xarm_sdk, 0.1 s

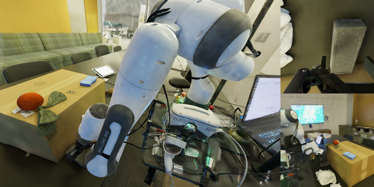R 494 330 57, 37 1 -93, 14 99 6, 66. Camera 198 564 625, 17 -84 -52, -95 -28 15
arm.set_servo_cartesian([494.1, 330.5, 57.4, 176.1, 21.5, 170.7])
arm.set_gripper_position(659)

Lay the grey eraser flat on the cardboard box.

arm.set_servo_cartesian([504.4, 333.4, 35.3, 175.5, 23.5, 170.5])
arm.set_gripper_position(656)
